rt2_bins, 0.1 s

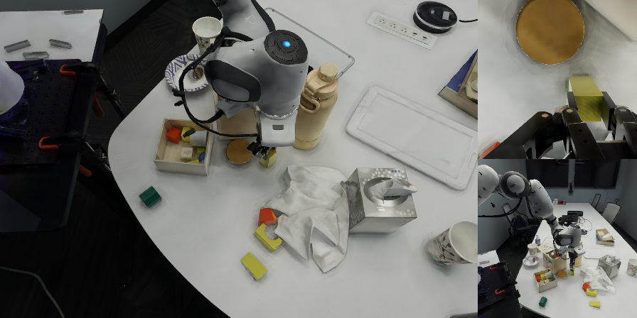R 630 -108 59, 0 0 -100, 75 66 0, 29. Camera 538 -476 745, 2 45 -89, 100 -5 0

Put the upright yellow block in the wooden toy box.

0 127 128 130 128 128 128 254
